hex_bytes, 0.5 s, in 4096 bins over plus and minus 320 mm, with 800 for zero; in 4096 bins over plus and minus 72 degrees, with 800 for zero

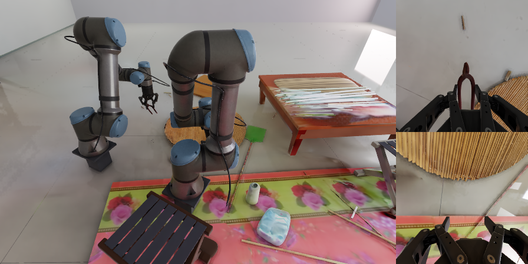R 104 807 875, 23 96 -14, 95 -19 23, 87. L -350 795 1367, 0 100 -1, 87 1 49, 47. Camera 908, 0 60 80, 100 0 0

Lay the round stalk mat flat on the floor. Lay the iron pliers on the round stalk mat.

5D499F8588EC80AA99000800800800800800800EC6
